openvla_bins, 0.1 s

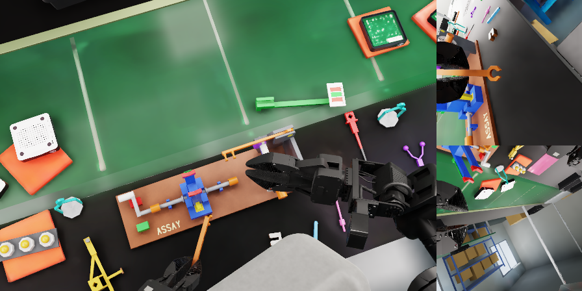R 64 44 870, -98 -14 15, -1 -71 -71, 19. L -53 255 1008, 46 -38 81, -88 -34 34, 9. Camera 1142, 0 -29 -96

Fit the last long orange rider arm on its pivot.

128 128 128 128 128 128 54 128 128 128 128 128 128 0
